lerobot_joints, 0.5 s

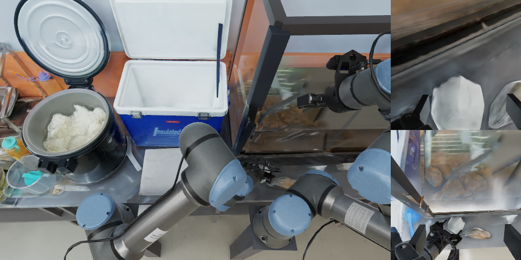R joints -51 -34 -113 -99 74 35, 262 -360 610, 48 2 -87, 0 -100 -3, 88. L joints -149 -146 -112 32 102 -27, 282 -326 92, 53 -48 -70, -53 -83 17, 87. Camera -181 -18 1159, 54 2 -84, 2 -100 -1
{"right_j1.pos": -50.8, "right_j2.pos": -33.5, "right_j3.pos": -113.3, "right_j4.pos": -98.9, "right_j5.pos": 73.5, "right_j6.pos": 35.1, "right_grip.pos": 100, "left_j1.pos": -149.5, "left_j2.pos": -145.9, "left_j3.pos": -112.1, "left_j4.pos": 32.4, "left_j5.pos": 102.3, "left_j6.pos": -26.8, "left_grip.pos": 100}

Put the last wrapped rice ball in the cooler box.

{"right_j1.pos": -50.8, "right_j2.pos": -33.5, "right_j3.pos": -113.3, "right_j4.pos": -98.9, "right_j5.pos": 73.5, "right_j6.pos": 35.1, "right_grip.pos": 100, "left_j1.pos": -149.9, "left_j2.pos": -142.7, "left_j3.pos": -105.8, "left_j4.pos": 7.6, "left_j5.pos": 103.3, "left_j6.pos": -25.2, "left_grip.pos": 100}
